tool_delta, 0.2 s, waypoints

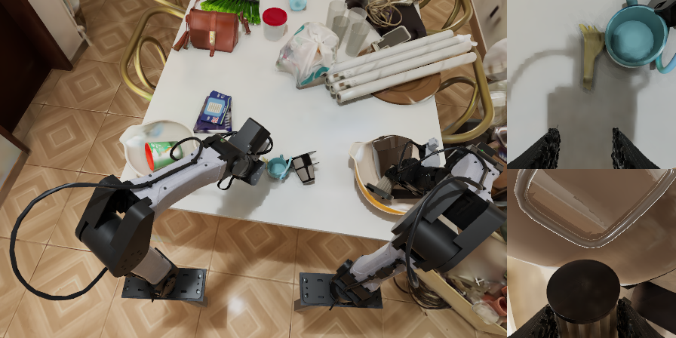R 400 750 368, -37 81 45, 82 51 -25, 38. L 0 751 385, 20 92 35, 87 -1 -49, 36. Camera 858, 1 89 46, 100 -1 0

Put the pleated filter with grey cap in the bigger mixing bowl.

R500500500500500500492 L500500500
